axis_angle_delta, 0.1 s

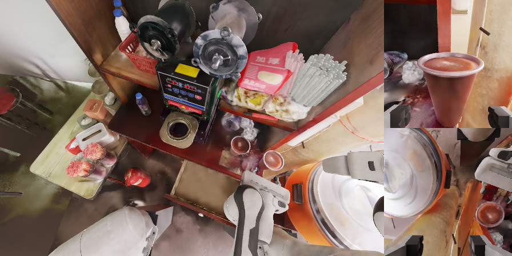R 277 -391 511, 17 -14 -98, 1 99 -14, 45. L 282 -250 253, 88 -33 -34, -35 -94 0, 77. Camera 138 82 991, 42 4 -91, 11 -99 0

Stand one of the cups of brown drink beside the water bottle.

right position: 0.0 0.0 0.0; rotation: 0.13 0.60 0.79 0.1; gripper: 4.6
left position: 0.4 -0.3 -0.2; rotation: 0.58 -0.48 0.66 0.8; gripper: 7.8
